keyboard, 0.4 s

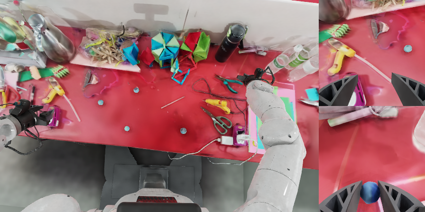R 512 949 431, 24 71 66, 94 0 -34, 22. L -444 774 196, 17 82 55, 95 1 -30, 58. Camera 967, 3 96 27, 100 -3 0

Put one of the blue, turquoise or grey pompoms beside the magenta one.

R> d29 r53 s39 k4 e1 j2 x7
